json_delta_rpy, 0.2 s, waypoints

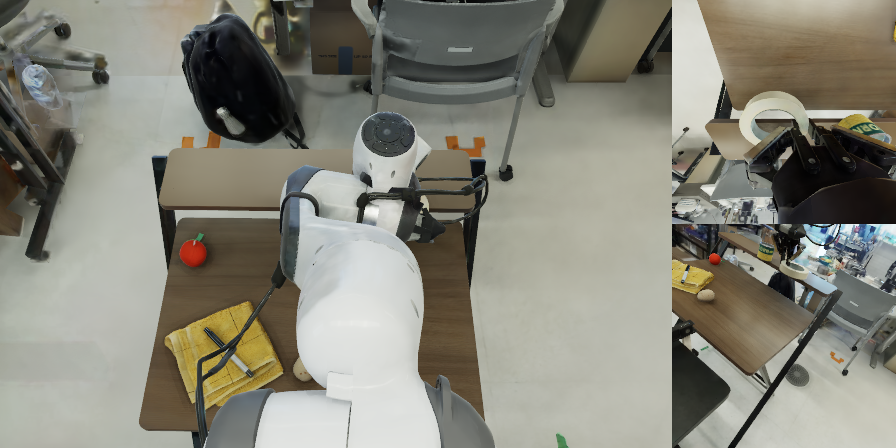R 796 -35 168, 27 1 -96, -7 100 -1, 21. Camera 245 2 1034, 51 3 -86, 5 -100 -1

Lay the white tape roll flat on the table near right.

{"arm": {"position": {"x": -62.3, "y": 2.4, "z": -6.4}, "rotation": {"roll": 0.5, "pitch": -0.2, "yaw": -0.8}, "grip": 0.00}}
